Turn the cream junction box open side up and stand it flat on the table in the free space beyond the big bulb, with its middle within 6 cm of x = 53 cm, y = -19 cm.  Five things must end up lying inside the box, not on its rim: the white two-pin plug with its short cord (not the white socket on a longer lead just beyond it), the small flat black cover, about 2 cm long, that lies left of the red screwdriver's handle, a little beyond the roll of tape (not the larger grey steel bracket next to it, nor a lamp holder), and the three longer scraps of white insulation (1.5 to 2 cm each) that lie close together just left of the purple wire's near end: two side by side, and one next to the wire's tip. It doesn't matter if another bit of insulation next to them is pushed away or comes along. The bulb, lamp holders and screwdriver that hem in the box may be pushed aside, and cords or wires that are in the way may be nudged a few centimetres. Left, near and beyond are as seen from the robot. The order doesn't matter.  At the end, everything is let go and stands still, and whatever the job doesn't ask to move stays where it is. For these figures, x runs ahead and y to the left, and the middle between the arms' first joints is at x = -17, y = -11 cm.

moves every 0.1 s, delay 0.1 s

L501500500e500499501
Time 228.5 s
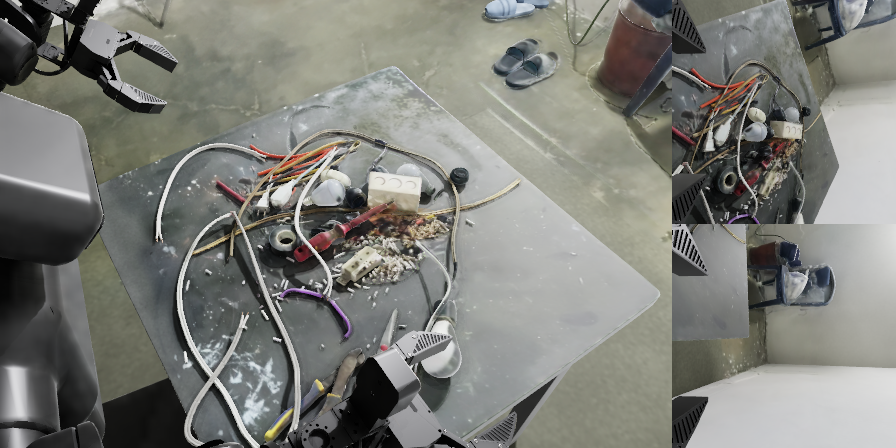C551 R551667327581528551553502415108e440695267 L437668459581558499499500400108e341672408

L503500502e499497504
L506500504499501500500e499494509
L509501505497502500500e499492514
L512501506497502500500e499489518
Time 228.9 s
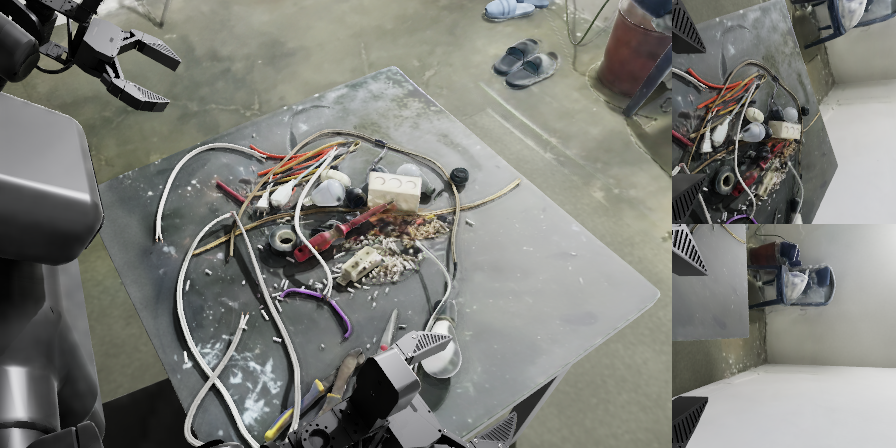C551 R551667327581528551553502415108e440695267 L439668460582558498498499400108e341671410

L515501508496502500500e499486521
L518502509495502501500e500482525
L520503510495501502500e501480527
L521505509494501502500e503478529
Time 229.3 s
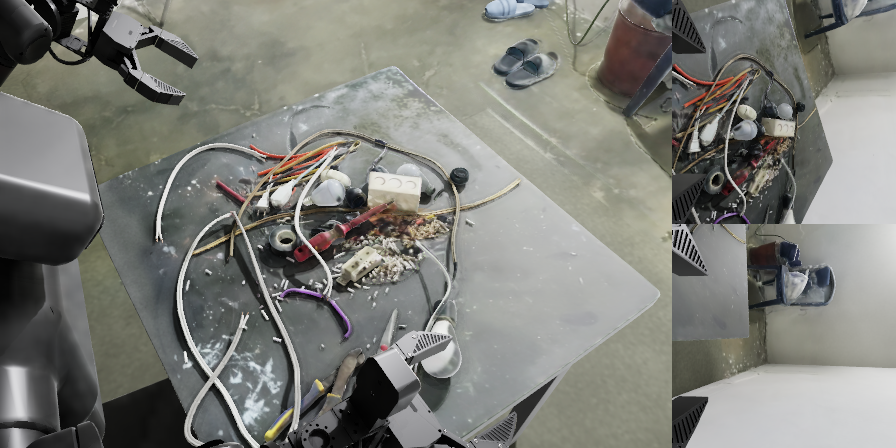C551 R551667327581528551553502415108e440695267 L448668464581558491495492400108e342663421

L524506509492501503500e505475531
L526507509492500504500e509473533
L527509508492499505500e512472533
L527512507491498506500e515470533
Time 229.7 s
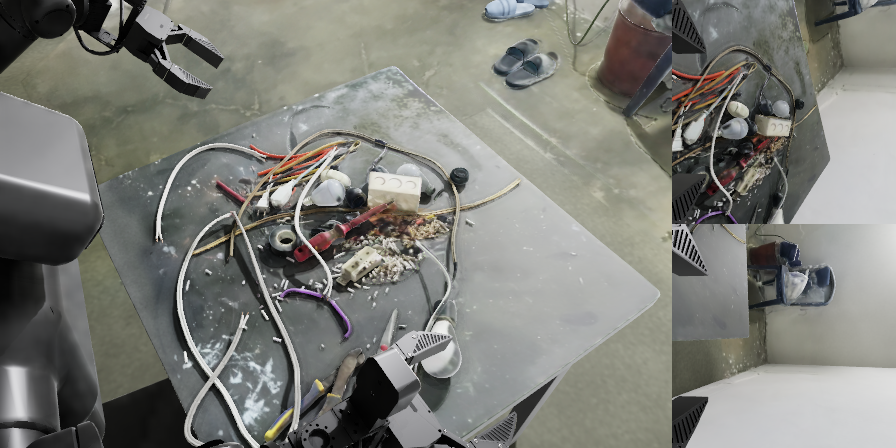C551 R551667327581528551553502415108e440695267 L458670467579559485495482402108e344654432

L528513507491498508500e520469533
L529515507491497509500e525468533
L529517505491496510500e528468531
L528520505492495512500e532469528
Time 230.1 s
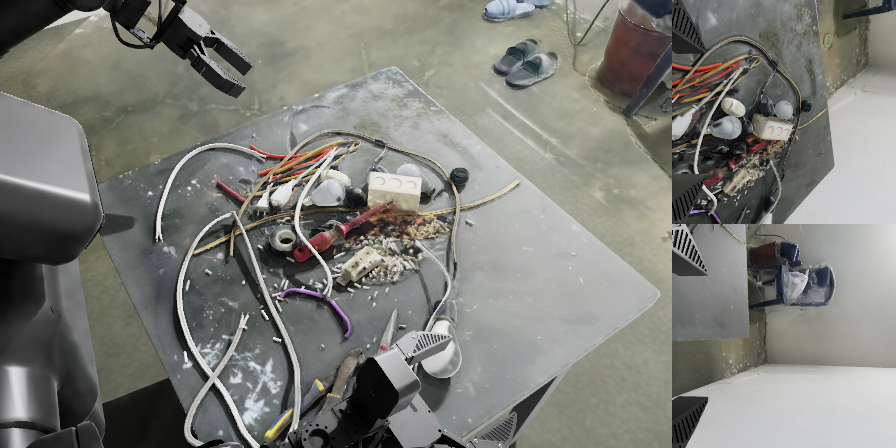C551 R551667327581528551553502415108e440695267 L470674468573565480501469405108e353641446

L528521504493494513500e536470526
L526523502493494514500e539471523
L524524502494493515500e542473519
L523524502496493516500e545476516
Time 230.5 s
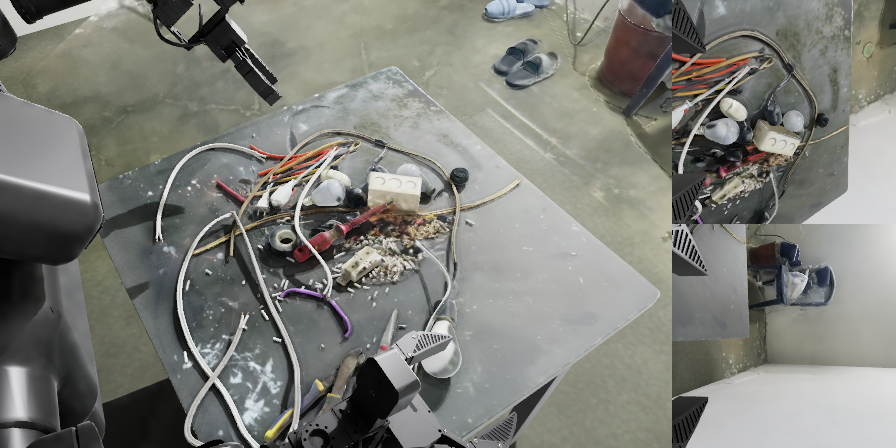C551 R551667327581528551553502415108e440695267 L482682469562575478516460410108e369629456

L523523500497493516500e547479512
L521522498497493515500e547481508
L519521498499493515500e547483505
L518519498500493515500e547486501
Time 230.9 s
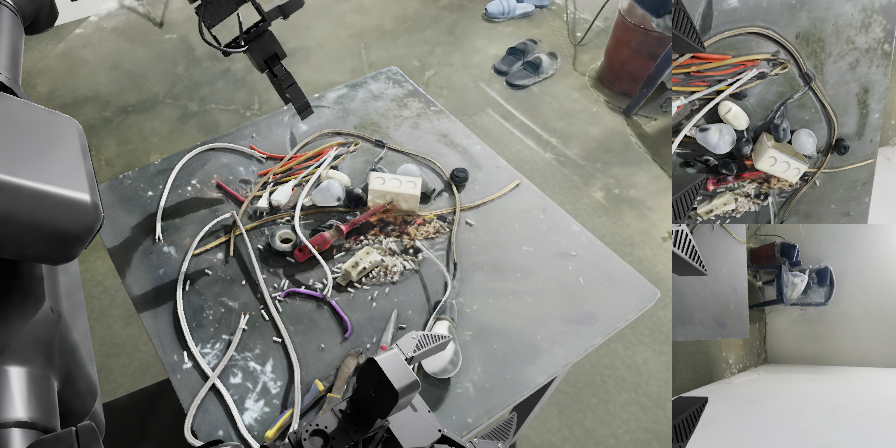C551 R551667327581528551553502415108e440695267 L492691467546587479534461414108e388620460

L517519495500494515500e548489498
L515518495501495515500e546491495
L514516493501495514500e543494493
L513513492502496512500e539496492
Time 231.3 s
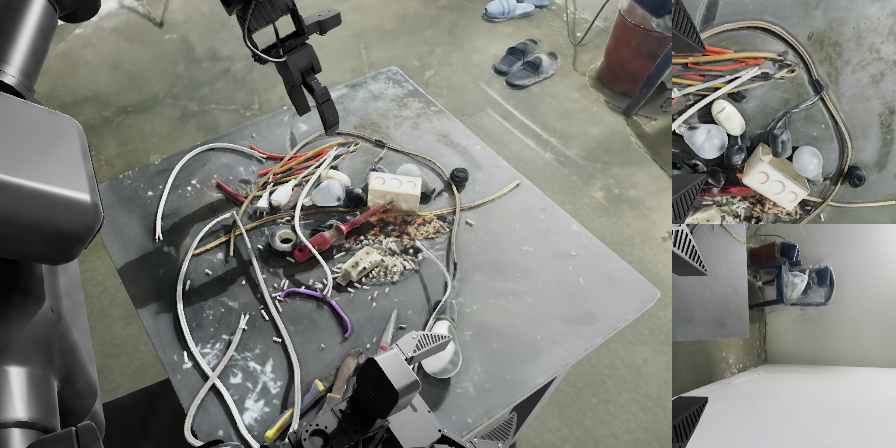C551 R551667327581528551553502415108e440695267 L500698463526595483550472418108e409615459

L511512492502497511500e535497491
L511510491502497510500e532499490
L510509492503497509500e528500490
L509507492502498507500e524500490
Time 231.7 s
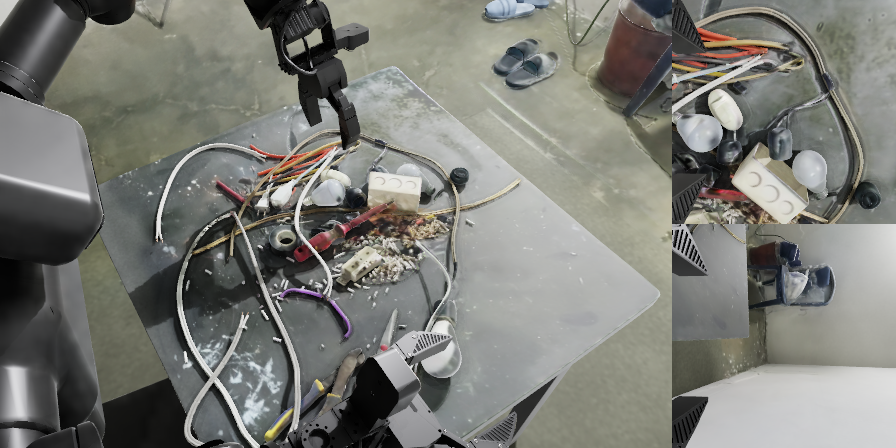C551 R551667327581528551553502415108e440695267 L505701459514598486556481420108e422614455

L507505493501498506500e520501491
L505504495502499505500e516501493
L503503496502499504500e511501494
L502502497e507501497
